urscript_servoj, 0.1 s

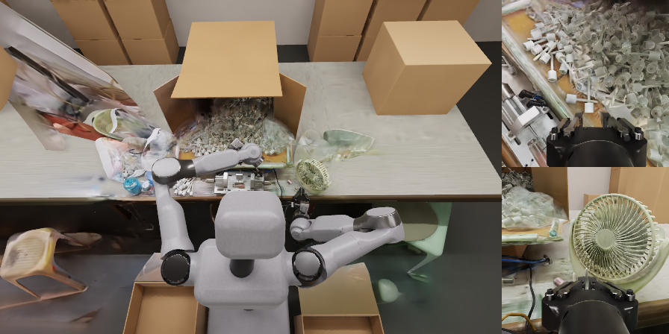R joints -158 -25 74 125 77 32 70, 483 -293 76, 91 -15 -38, -16 -99 0, 4. L joints 143 74 -109 -85 -159 -33 -81, 621 38 167, 52 21 -83, 70 -67 27, 29. Camera -165 -46 1307, 54 2 -84, 1 -100 -2
servoj([-2.7562, -0.4300, 1.2941, 2.1895, 1.3496, 0.5643, 1.2149]) # right
rq_move(243) # right
servoj([2.4895, 1.2935, -1.9025, -1.4863, -2.7751, -0.5721, -1.4123]) # left
rq_move(171) # left

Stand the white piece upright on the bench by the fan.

servoj([-2.7396, -0.4327, 1.2783, 2.1911, 1.3522, 0.5698, 1.2147]) # right
rq_move(255) # right
servoj([2.5020, 1.2955, -1.9184, -1.4799, -2.7644, -0.5688, -1.4232]) # left
